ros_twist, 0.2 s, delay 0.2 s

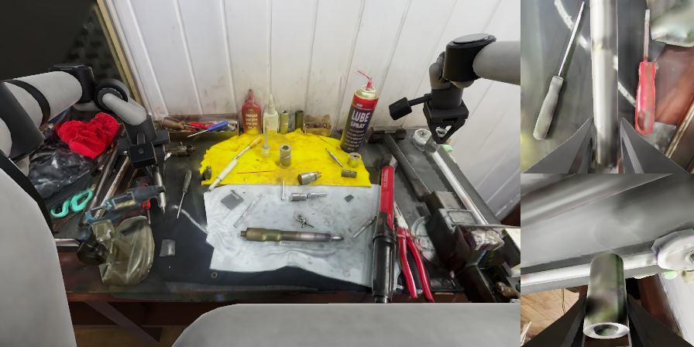R 562 -372 95, -7 -30 -95, 97 -25 0, 30. L 485 305 47, -25 -8 -97, -35 94 1, 21. Base. Camera 66 59 481, 69 0 -72, 0 -100 -1

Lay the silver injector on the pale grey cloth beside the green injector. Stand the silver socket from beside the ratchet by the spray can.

right_twist: {linear: {x: -0.003, y: -0.007, z: 0.004}, angular: {x: 0.00, y: 0.00, z: 0.00}}
right_gripper: {position: 0.000}
left_twist: {linear: {x: 0.009, y: 0.003, z: 0.016}, angular: {x: 0.00, y: -0.04, z: 0.01}}
left_gripper: {position: 0.000}
cmd_vel: {linear: {x: 0.000, y: 0.000}, angular: {z: 0.00}}
